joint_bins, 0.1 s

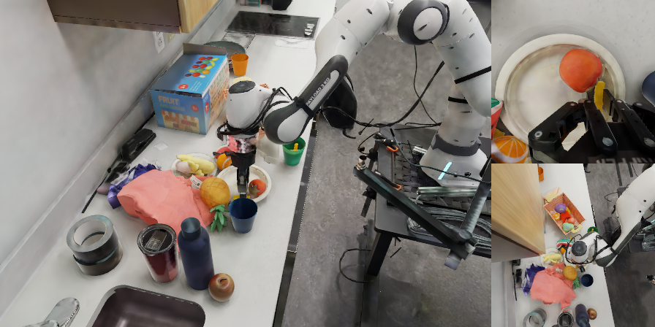R joints 10 41 19 -95 -6 136 16, 605 341 24, -5 15 -99, -23 96 16, 22. Camera 378 1057 850, 21 -70 -68, -96 -29 -1

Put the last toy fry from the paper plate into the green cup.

128 127 128 130 128 125 128 62
